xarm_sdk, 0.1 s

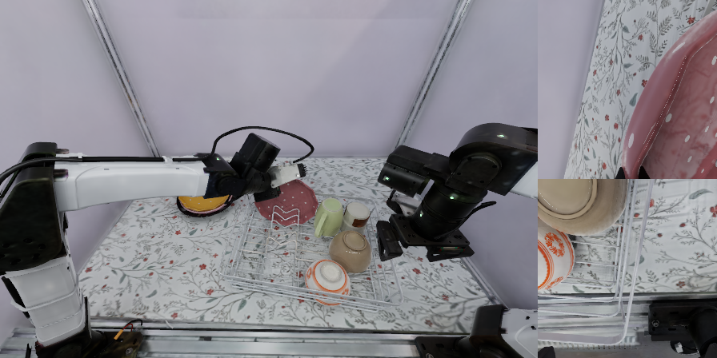R 131 -262 190, -1 -1 -100, -1 -100 1, 94. L 366 6 190, 72 -36 -59, -68 -25 -69, 6. Camera -93 8 579, 77 2 -64, 2 -100 -1
right.set_servo_cartesian([131.0, -261.6, 189.6, 179.6, 0.5, -0.4])
right.set_gripper_position(850)
left.set_servo_cartesian([366.5, 6.0, 190.1, -130.4, -25.1, -96.7])
left.set_gripper_position(56)

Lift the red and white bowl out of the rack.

right.set_servo_cartesian([131.1, -261.7, 189.8, 179.6, 0.5, -0.4])
left.set_servo_cartesian([367.3, 9.6, 233.8, -125.6, -25.9, -97.6])
left.set_gripper_position(0)
